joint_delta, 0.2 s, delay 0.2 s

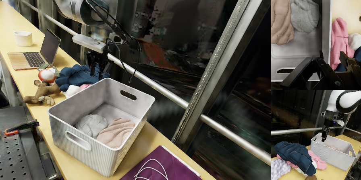R joints 18 25 -1 -103 0 127 -10, 614 186 209, -2 -1 -100, -45 89 0, 45. Camera 302 -410 540, 61 63 -48, 78 -59 22

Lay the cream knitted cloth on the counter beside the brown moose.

R465425488388505545442499
